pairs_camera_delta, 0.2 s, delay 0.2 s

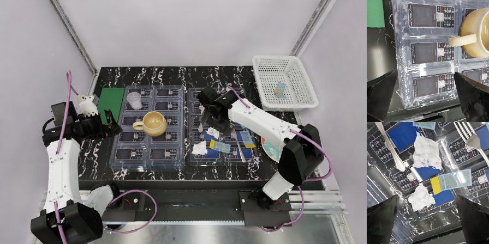R 136 23 823, 16 14 98, 87 45 -21, 83. L -293 32 772, 28 -20 94, 94 -13 -31, 84. Camera 856, -2 -51 -86

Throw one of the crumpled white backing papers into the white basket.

R: position x=-34 y=+42 z=-2 rotation rx=-3.5 ry=+3.2 rz=+2.3 grip=+1 | L: position x=+0 y=+0 z=+0
